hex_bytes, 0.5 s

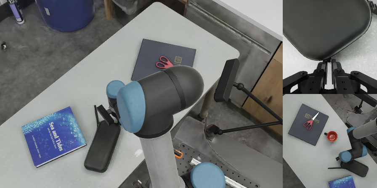R -94 1270 603, 0 100 0, -60 0 80, 6. Camera 1304, 0 86 51, 100 0 0

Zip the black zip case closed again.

81F85D8057FF81356BFFF
